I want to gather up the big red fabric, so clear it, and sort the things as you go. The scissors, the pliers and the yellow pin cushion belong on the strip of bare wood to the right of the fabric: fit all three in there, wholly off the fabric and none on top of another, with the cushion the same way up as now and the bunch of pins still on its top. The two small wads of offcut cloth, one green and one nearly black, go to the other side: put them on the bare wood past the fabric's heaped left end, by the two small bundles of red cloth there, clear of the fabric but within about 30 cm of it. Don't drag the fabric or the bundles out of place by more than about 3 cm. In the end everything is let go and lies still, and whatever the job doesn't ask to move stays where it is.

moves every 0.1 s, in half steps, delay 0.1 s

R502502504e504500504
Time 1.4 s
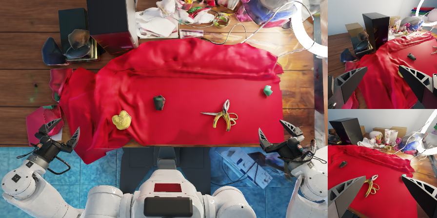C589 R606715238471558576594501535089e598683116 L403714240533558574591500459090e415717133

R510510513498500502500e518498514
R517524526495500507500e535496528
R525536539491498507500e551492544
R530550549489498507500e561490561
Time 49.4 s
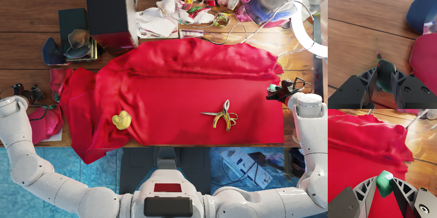C589 R634766282488589544597500526029e625672186 L330776280487590542596500529028e386684197

L504506504
L504506502
L504506502
L502506502
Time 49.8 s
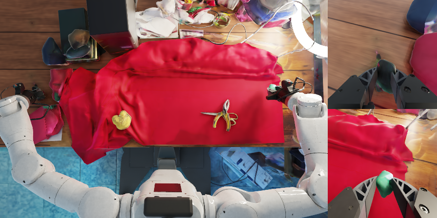C589 R634766282488589544597500526029e625672186 L330777280487590541595500530028e386685198

L502506502
L502506502
L502506500
L502506500
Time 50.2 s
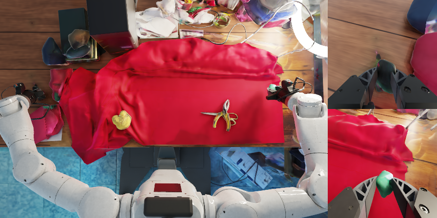C589 R634766282488589544597500526029e625672186 L330778281487590542595500530028e386686199

L502508500
L502508500
L502508500
L502506500
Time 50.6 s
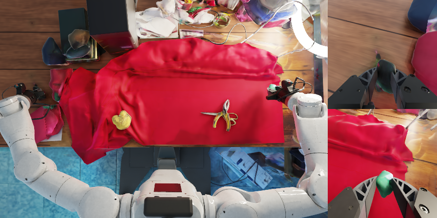C589 R634766282488589544597500526029e625672186 L330779281487590542595500530028e387686199

L502504500
hold
hold
hold
hold
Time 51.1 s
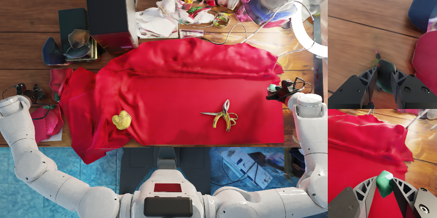C589 R634766282488589544597500526029e625672186 L330779281487590542595500530028e387686199

hold
hold
L500500500500498500540
L500500500500498500540
L500500500500500500529
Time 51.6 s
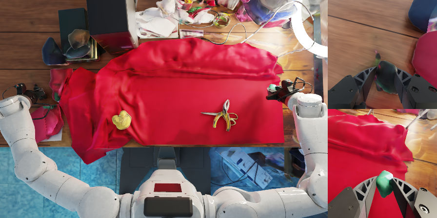C589 R634766282488589544597500526029e625672186 L330780281487590542595500531051e387687199

L500500498500500500509
hold
hold
hold
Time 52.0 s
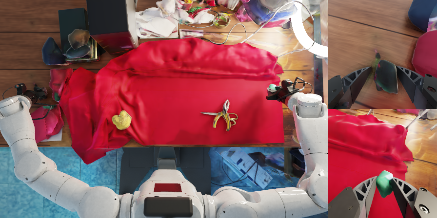C589 R634766282488589544597500526029e625672186 L330780280487590542595500531070e387686199

hold
L500488500
L500476500
L498474502
L498474504
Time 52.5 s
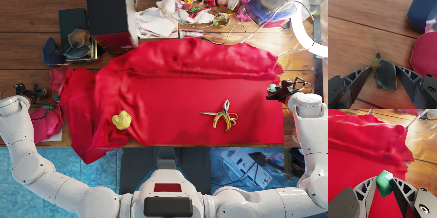C589 R634766282488589544597500526029e625672186 L331777280487590541595500531070e386685198

L498470502
L498474502
L496474502
L498472500
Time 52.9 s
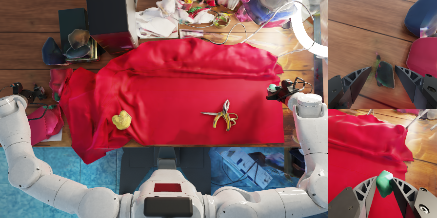C589 R634766282488589544597500526029e625672186 L331773280487590542595499531070e385682196

L496476502
L496474500
L498472500
L496474502
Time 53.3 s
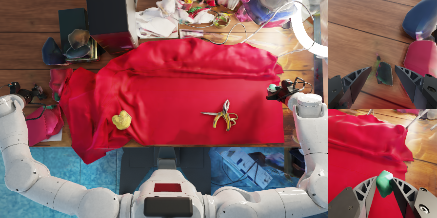C589 R634766282488589544597500526029e625672186 L331768280487590541595499531070e384680194

L498474502
L500472500
L496476500
L496474502
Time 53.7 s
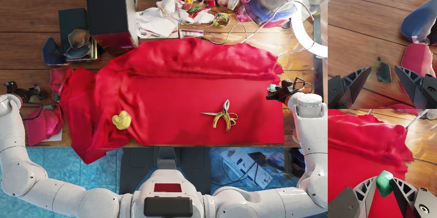C589 R634766282488589544597500526029e625672186 L331764280487590542595499531070e383678192

L498470502
L498474502
L498476500
L498472500
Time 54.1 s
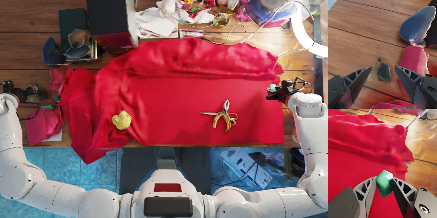C589 R634766282488589544597500526029e625672186 L331759280487590542595499531070e382677190

L496474502
L498474502
L500472500
L496476502
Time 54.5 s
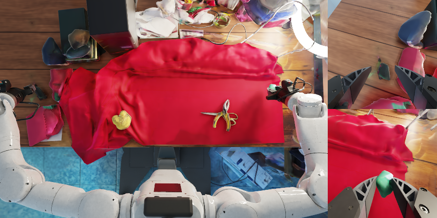C589 R634766282488589544597500526029e625672186 L331754280487590541595499531070e382675189

L496474502
L498472500
L498474502
L498474502
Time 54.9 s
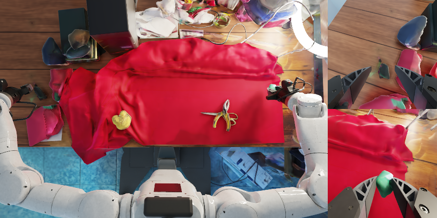C589 R634766282488589544597500526029e625672186 L330750280487590541595500531070e381674188

L500472502
L500476502
L498474502
L498470500
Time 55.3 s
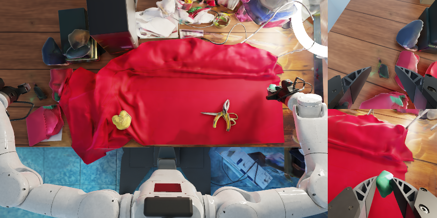C589 R634766282488589544597500526029e625672186 L330745280487590541595500531070e381673187

L498472502
L498486502
L498496500
L500498500
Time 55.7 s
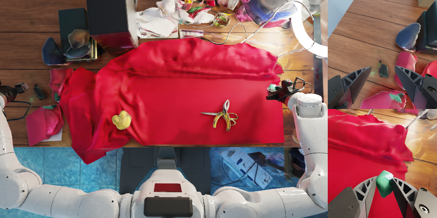C589 R634766282488589544597500526029e625672186 L330742281487590542595499531070e381672187

hold
R479500508498492500490e497498510
R421500527496474498490e493498531
R338498547496448498490e485496560
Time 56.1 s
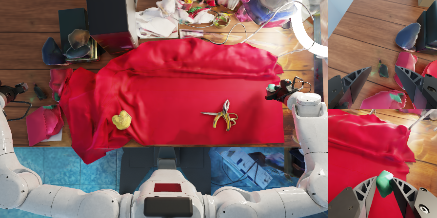C589 R630766283486590542595500530029e624672188 L330742281487590542595500531070e381672187

R254500548494424501490e472496586
R195502525494406499490e458502605
R158504483494396499490e442510613
R286502474494436503490e462508569
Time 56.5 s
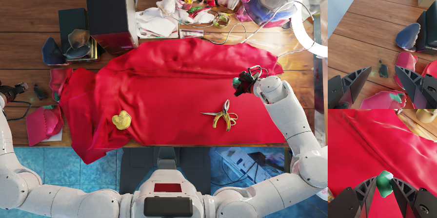C589 R580766289469592526565501576029e618672204 L330742281487590542595500531070e381672187

R288500442496434502490e453512568
R243498401498410500490e431522584
R291492413497430506490e445516565
R328488403501438506490e444520553
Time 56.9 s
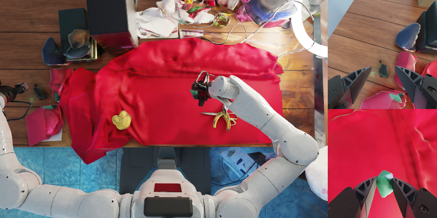C589 R533766276460592503517504599029e607675221 L330742281487590542595500531070e381672187

R314482370503426506490e430526558
R292470335501418512490e416532562
R358474371503440510490e434526542
R420482419501464506490e459516525
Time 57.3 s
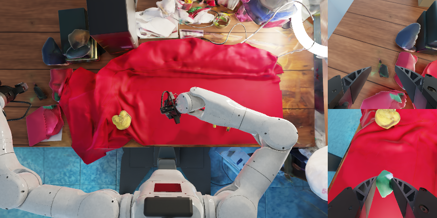C589 R499762251458590485469501595029e595680231 L330742281487590542595500531070e381672187

R468490465500486502490e483506510
R493498493
hold
hold
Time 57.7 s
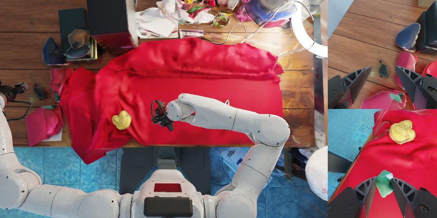C589 R492761244459589481459500591029e590682233 L330742281487590542595500531070e381672187

hold
R498532502e494516501
R498594502e482544500
R504614496e480552498
R505568489e490530499
R502516498
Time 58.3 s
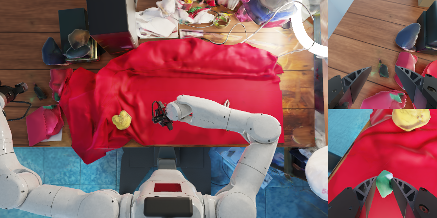C589 R492776244459589481459500591029e587688233 L330742281487590542595500531070e381672187

hold
hold
hold
R500500502500500500540
R500500502500500500540
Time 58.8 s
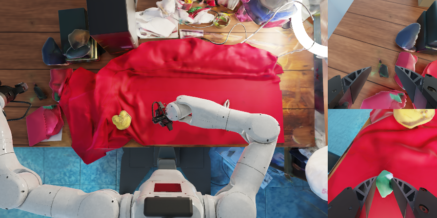C589 R492777244459589481459500591032e587689233 L330742281487590542595500531070e381672187

R500500500500500500540
R500500500500500500535
R500500500500500500520
R500500500500500500509
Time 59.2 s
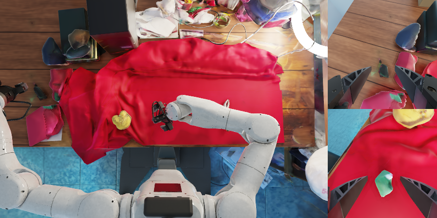C589 R492776244459589481459500591083e587689233 L330742281487590542595500531070e381672187

hold
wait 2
R500490500
R500478500
R500472500
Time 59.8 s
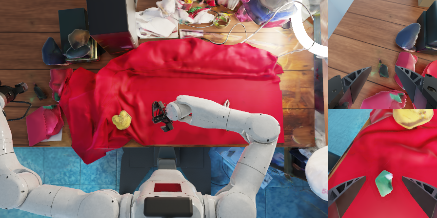C589 R492775244459589481459500591088e587688233 L330742281487590542595500531070e381672187

R500470500
R500470500
R500470500
R500472502
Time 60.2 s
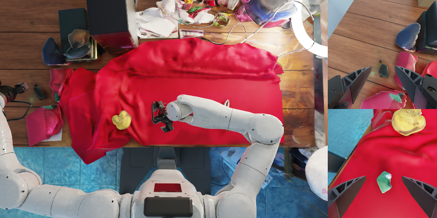C589 R492770243459589481459501591088e588686233 L330742281487590542595500531070e381672187

R500472502
R500482502
R500492500
hold
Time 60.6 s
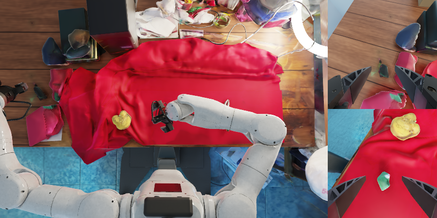C589 R492766244459589481458500591088e589684234 L330742281487590542595500531070e381672187

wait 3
R489496505500498500500e491502505
R458486517500494502500e464508518
R415472528500488504500e427516530
R378458526497484506500e395520536
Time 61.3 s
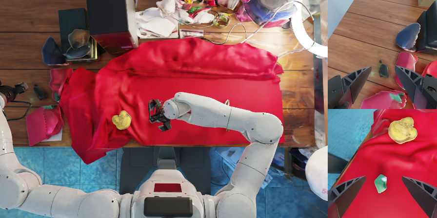C589 R486764246459589479456501590088e584685236 L330742281487590542595500531070e381672187

R355444515493484511500e375522532
R349436497489484511500e370522521
R361436482487486510500e376518510
R388444473487488510500e400512501
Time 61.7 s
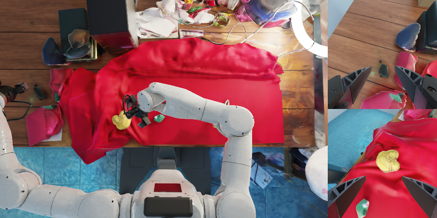C589 R460752247457585469446503584088e562689241 L330742281487590542595500531070e381672187

R429464478491492507500e437508497
R471486491e473504497
R492498499
R500502502
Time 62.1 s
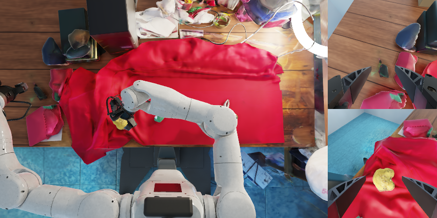C589 R448746244456582463442505581088e549691241 L330742281487590542595500531070e381672187

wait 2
R496548498502500502500e497524492
R493630489504498504500e492562479
R499654474e489570473
R503588477e494540483
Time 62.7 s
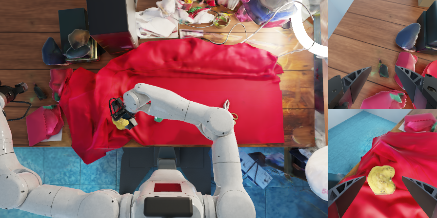C589 R446761243454582465441502581088e549696239 L330742281487590542595500531070e381672187

R499520494
hold
hold
hold
R500500500500500502460
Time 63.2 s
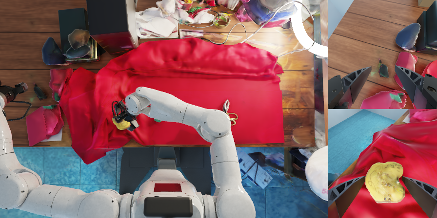C589 R447768241455582464441503581088e548700237 L330742281487590542595500531070e381672187

R500500500500500502460
R500500500500500500460
R500500500500500500460
R500500500500500500460
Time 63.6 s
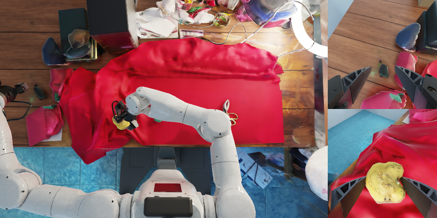C589 R447768241454581464441503581078e548700237 L330742281487590542595500531070e381672187

R502490500
R502478502
R502470504
R502470504
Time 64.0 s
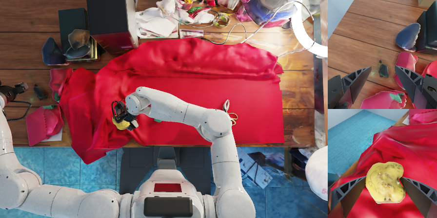C589 R447765241455581464441503581078e549699238 L330742281487590542595500531070e381672187

R502470504
R502470504
R502470504
R502470502
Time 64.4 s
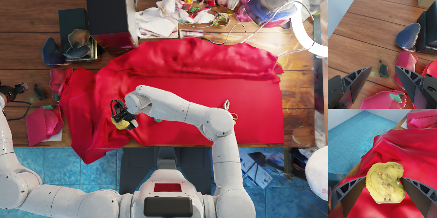C589 R447760242455581464441503581078e550697239 L330742281487590542595500531070e381672187

R502470502
R502470502
R502470504
R502468504
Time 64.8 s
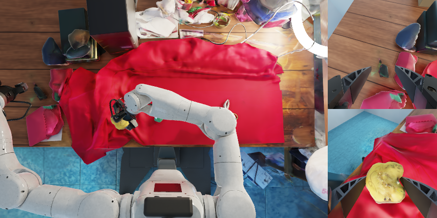C589 R448754242455581464441503581078e551695240 L330742281487590542595500531070e381672187

R502470504
R502470502
R502470502
R502470504
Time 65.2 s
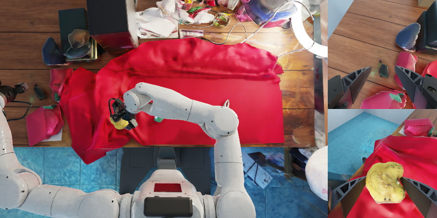C589 R448749243455581464441503581078e551692241 L330742281487590542595500531070e381672187

R502470504
R502470504
R502470502
R502470502
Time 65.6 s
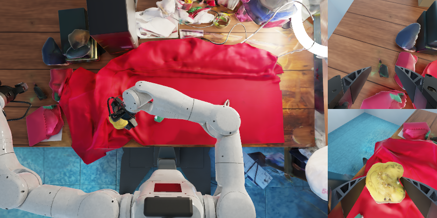C589 R449743244455581464441503581078e552689241 L330742281487590542595500531070e381672187

R500480502
R500492502
hold
hold
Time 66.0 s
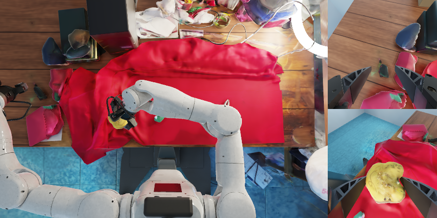C589 R449740244454581464441502581078e553688242 L330742281487590542595500531070e381672187

R505502507500502500490e504498502
R522510532500510498490e520494502
R548522567500524496490e543488503
R576532602499536494490e564482501
R610538630501548492490e582478497
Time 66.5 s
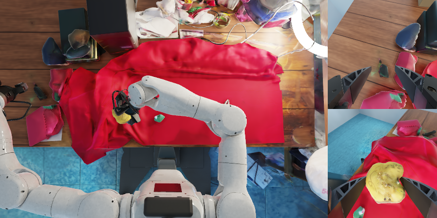C589 R455742252452582469450504587078e558686242 L330742281487590542595500531070e381672187

R642538651503558492490e597472489
R678536665503568492490e610466479
R713532669503576492490e617464466
R752528664503582492490e619464452
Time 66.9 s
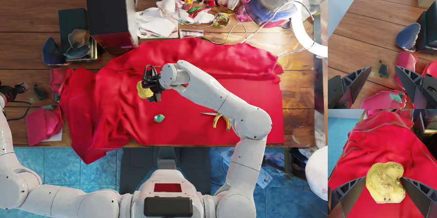C589 R484749283446584492491504600077e578680239 L330742281487590542595500531070e381672187

R784520647505588491490e620464438
R814514621505592493490e618466424
R696508560504554496490e569480450
R706508537504556496490e564484442
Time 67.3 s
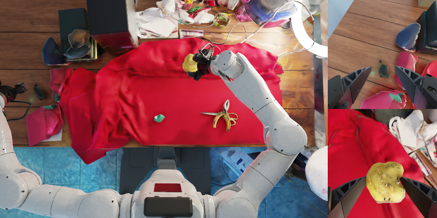C589 R538753310455586525548500588077e600674227 L330742281487590542595500531070e381672187

R760504525504576498490e576482421
R717506513502558496490e557488437
R699508483500554498490e549492436
R737510461500570502490e553492415
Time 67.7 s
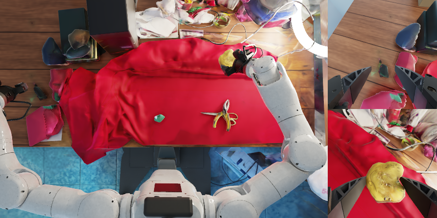C589 R580753314470586542579498561077e612671213 L330742281487590542595500531070e381672187

R797522426500584498490e560498394
R751526405498574500490e545502402
R700526399496562502490e532506414
R656526404496552502490e522508429
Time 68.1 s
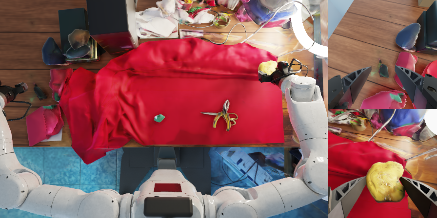C589 R630757300495586551599498513077e622671196 L330742281487590542595500531070e381672187

R610520421496538502490e514506446
R561514449498522500490e507502469
R524506481500508500490e503500488
R502502496
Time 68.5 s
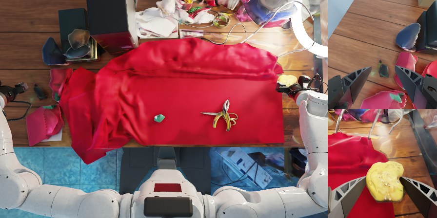C589 R649761287506587549599499489077e625672187 L330742281487590542595500531070e381672187

hold
hold
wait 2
R506502503500504500490e498500504
R525506511502514498490e496502517
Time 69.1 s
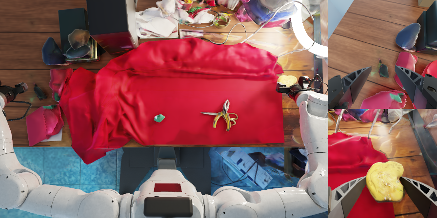C589 R649761286506587549599500489077e624672187 L330742281487590542595500531070e381672187

R547510521504528498490e491506531
R561520523504538498490e489512544
R567530521502546498490e484520550
R564542511500550500490e480528553
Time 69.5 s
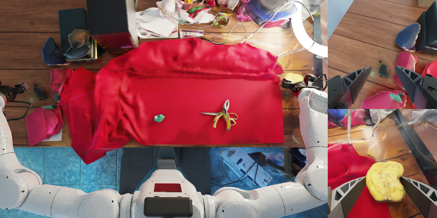C589 R659764290518585549594499467077e623674193 L330742281487590542595500531070e381672187

R554550500498548500490e479534549
R543556485496544500490e480536538
R528550483496536502490e483532528
R515532486498522502490e488520517
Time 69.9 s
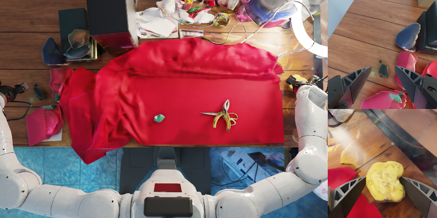C589 R670774289532586539578499438077e619679201 L330742281487590542595500531070e381672187

R506512495500510500490e495508507
R502502498
R500500502
hold
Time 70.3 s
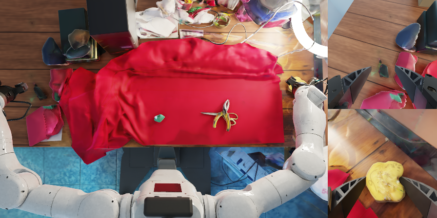C589 R671777287534587536573499432077e618682203 L330742281487590542595500531070e381672187

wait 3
L507500505e500500502
L528504519500508500500e501500506
L565508541500518500500e503502510
L599510559500528502500e504502516
